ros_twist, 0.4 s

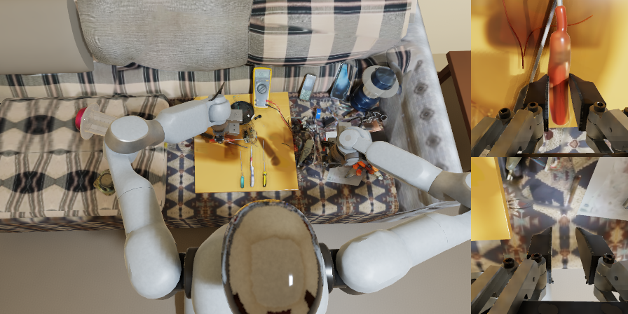R 365 -323 131, 2 -1 -100, -6 -100 0, 24. L 512 98 72, -1 0 -100, -100 1 1, 21. Camera 17 45 1333, 32 -1 -95, -3 -100 0

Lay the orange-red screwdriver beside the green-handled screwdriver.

right_twist: {linear: {x: 0.000, y: 0.000, z: 0.000}, angular: {x: 0.00, y: 0.00, z: 0.00}}
right_gripper: {position: 0.024}
left_twist: {linear: {x: -0.117, y: -0.037, z: 0.001}, angular: {x: 0.01, y: 0.00, z: 1.20}}
left_gripper: {position: 0.000}
